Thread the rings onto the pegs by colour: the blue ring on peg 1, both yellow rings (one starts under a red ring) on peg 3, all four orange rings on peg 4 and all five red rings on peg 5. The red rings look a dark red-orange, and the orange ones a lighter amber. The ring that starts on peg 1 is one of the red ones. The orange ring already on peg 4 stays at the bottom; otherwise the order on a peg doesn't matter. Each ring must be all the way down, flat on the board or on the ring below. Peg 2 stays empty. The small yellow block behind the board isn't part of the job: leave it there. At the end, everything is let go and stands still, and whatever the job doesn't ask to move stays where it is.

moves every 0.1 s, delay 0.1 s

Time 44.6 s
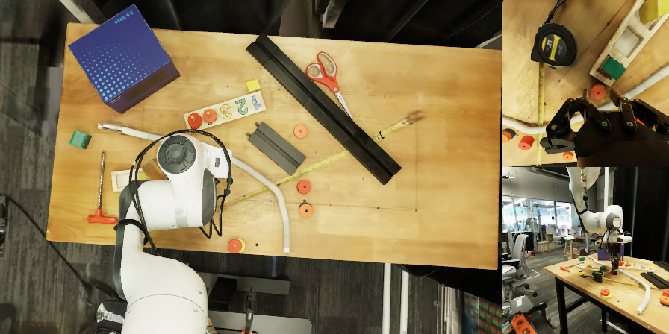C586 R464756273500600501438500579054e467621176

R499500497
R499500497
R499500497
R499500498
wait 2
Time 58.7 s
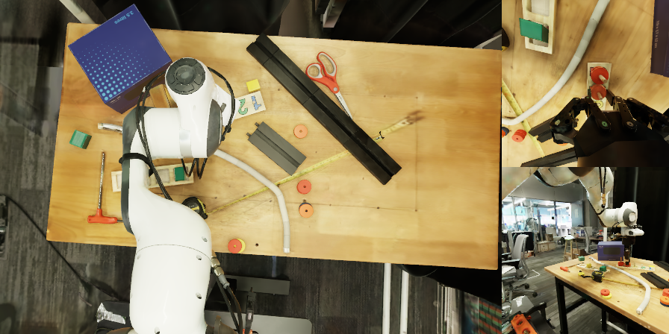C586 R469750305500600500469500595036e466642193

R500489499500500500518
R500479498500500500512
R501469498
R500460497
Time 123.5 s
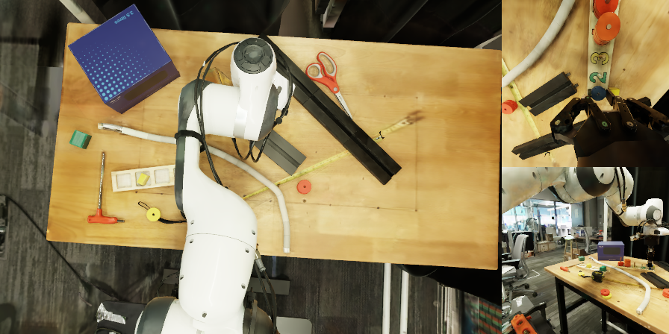C586 R497749314500600500470500595035e478656198

R500501501
R500501501
R500501500
R500501500
R500501500
R500501500
R500501500
R500502500
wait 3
R500502500
R500502500
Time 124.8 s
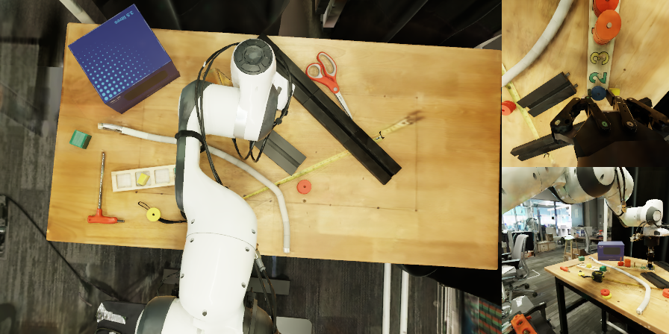C586 R497750314500600500470500595035e478657198

R500503500
R500503500
R500504500
R500504500
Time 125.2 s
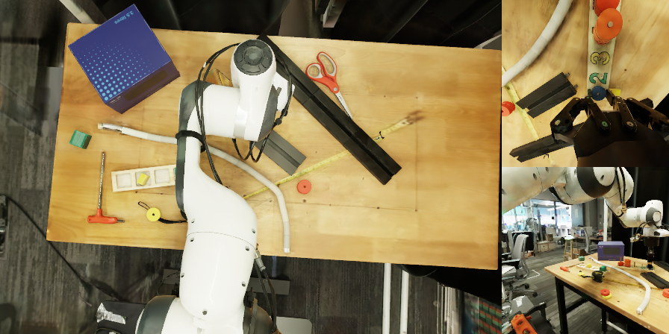C586 R497751314500600500470500595035e478657198

R500504500
R501503500
R500503500
R500504500
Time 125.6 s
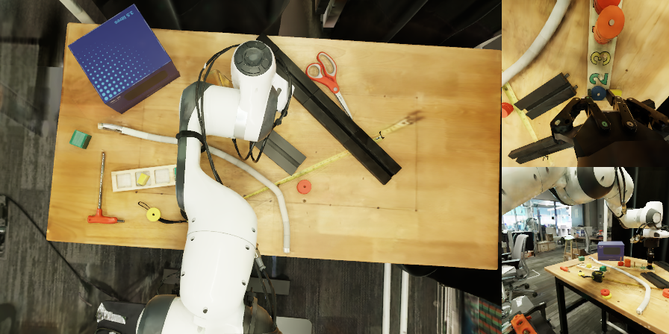C586 R497753314500600500470500595035e478658198

R500503500
R500502500
R500502500
R501502500
R500502500
R500502500
R500502500
R500502500
R500502500
R500502500
R500500500499500500519
R500498500499500500519
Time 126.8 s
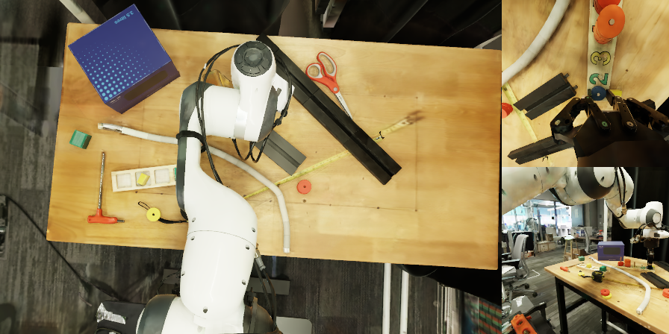C586 R497753314500600500470500595035e478658198

R500489500499500500519
R501479500500500500512
R506468491500508500500
R512462480499516500500
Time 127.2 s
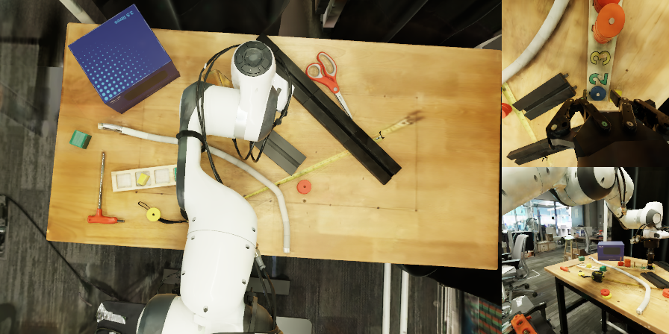C586 R497753314500600501470499595054e478658198

R518463465499523500500
R521466453498526500500
R516473454498521501500
R515478449498522501500
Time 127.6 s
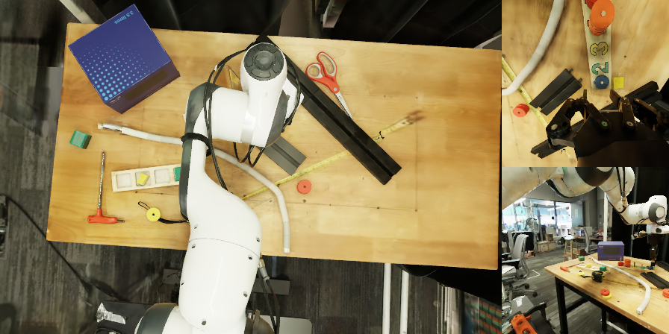C586 R504746310501600502488499599053e478650195

R515481446498523501500
R511484452498520501500
R511485449499521502500
R512485448499523502500
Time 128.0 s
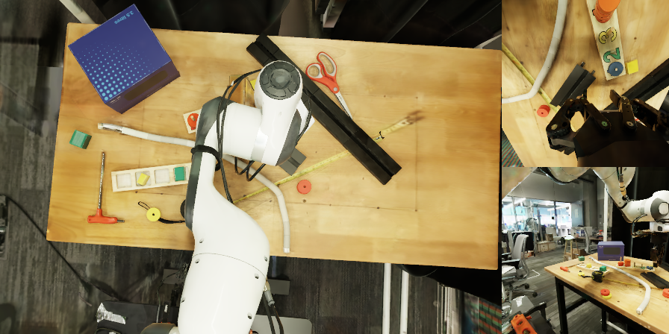C586 R510744302501600501506499600053e479641191

R509486453499520501500
R511487451499521501500
R511488449500522501500
R508489455500519502500
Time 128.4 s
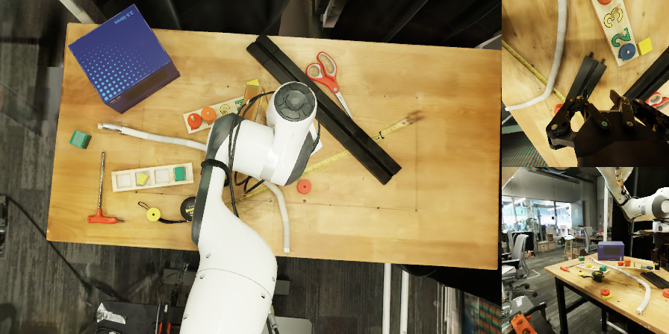C586 R516743291501600500527500596053e479633185

R509490453500520502500
R510491451500522502500
R507491457500519501500
R508493455500521501500
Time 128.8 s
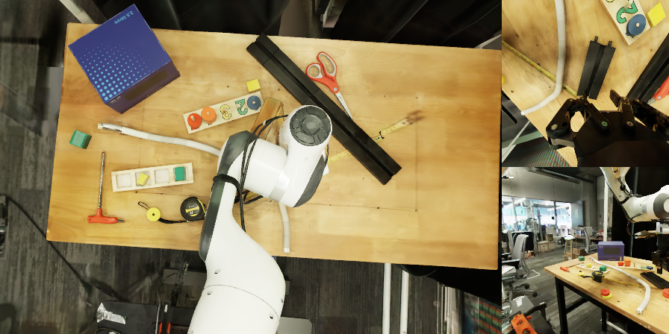C586 R522744280501600500545500589053e479627181

R509494453500523501500
R506494459500519502500
R507496458500521502500
R505497460501522502500
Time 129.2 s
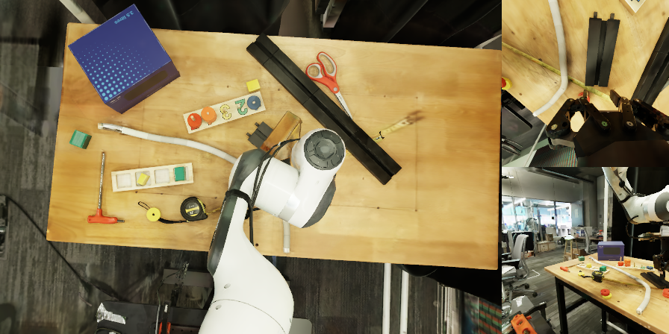C586 R528745270501600499562500579053e480624177

R502496465501519501500
R500497469501521501500
R497498474501523502500
R494502480500518502500
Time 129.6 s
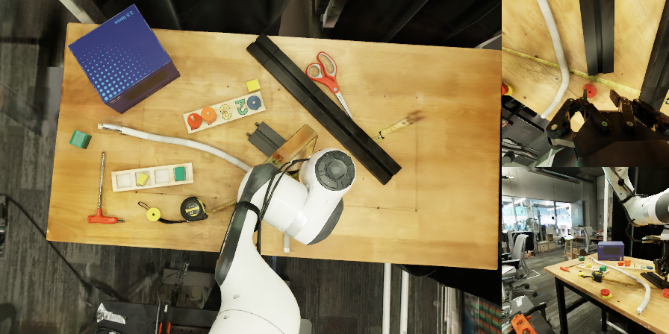C586 R533747262502600500576499565053e480621174

R491504486500511502500
R490505491500506501500
R490502494500504501500
R490503496
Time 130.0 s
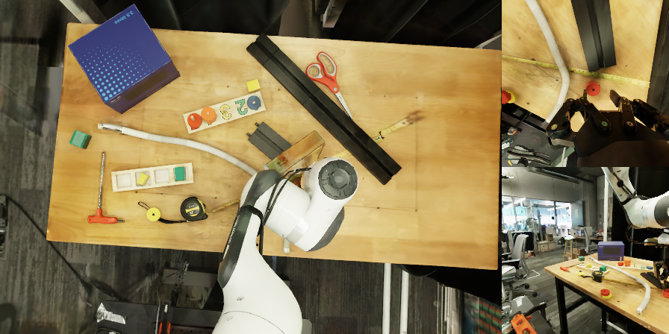C586 R533750259501600499583500556053e480621174

R491504497
R491506497
R491505497
R491505497
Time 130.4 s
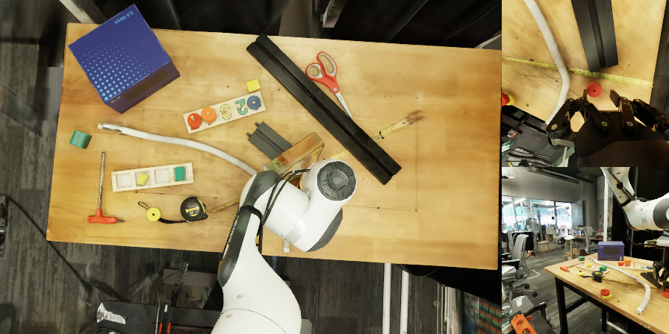C586 R533752259501600499583500555053e480622175

R491504498
R491502498
R491500498
R491498499
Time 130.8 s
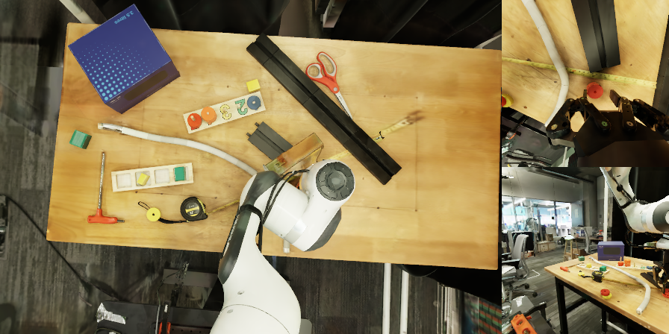C586 R533754258501600499584500555053e480622175

R491497499
R491497499
R493497498
R495496498
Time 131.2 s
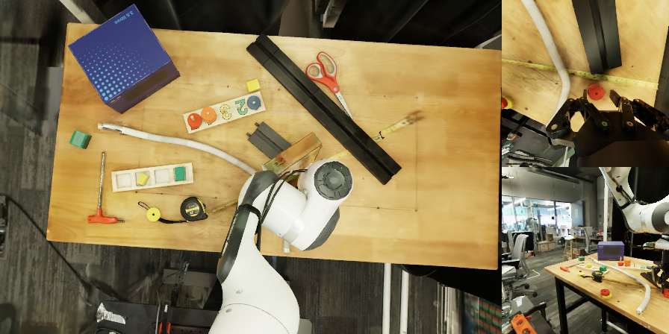C586 R532754259501600499584500554053e480622175

R497496497
R499496497
R499496498
R500498499
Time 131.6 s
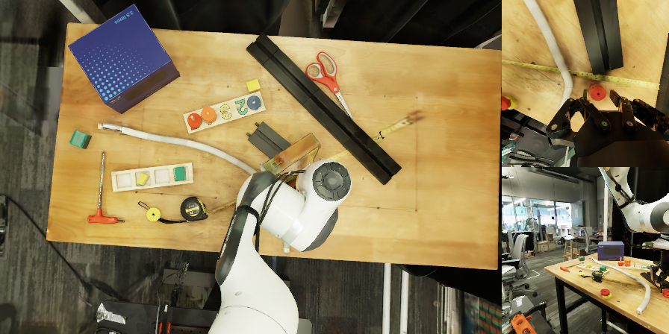C586 R531754258500600499584500554053e480622175

hold
hold
hold
hold
R501501500500499500460
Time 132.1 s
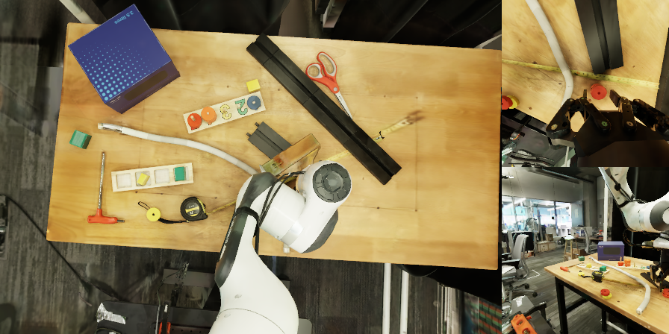C586 R531753258500600500584500554053e480621174

R501501500500500500460
R501501500500499500460
R501501500500499500460
R501501500500499500464
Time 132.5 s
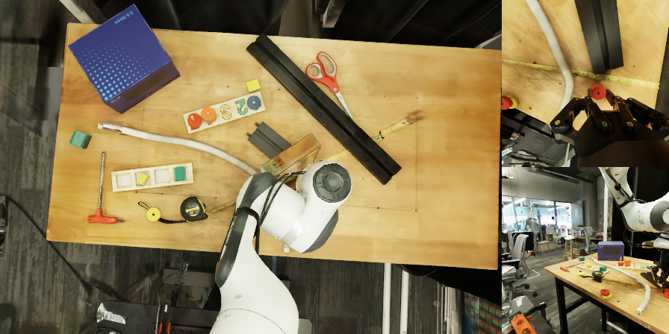C586 R531753258500600500584500554036e480621174

R501501500500499500464
R501501500500499500464
hold
hold
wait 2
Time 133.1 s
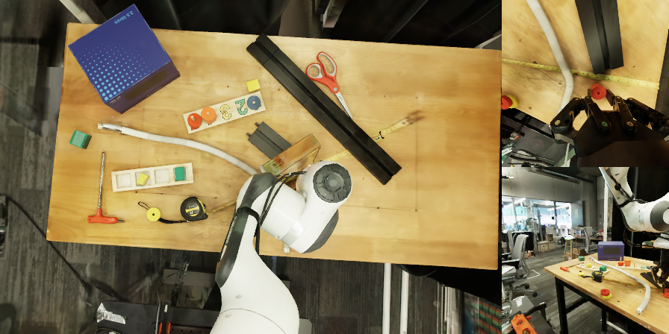C586 R531753258500600500584500554036e480621174

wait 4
R501497500
R500493500
R500485500
R500477500
R488471506500493500490
R476468512499486500490
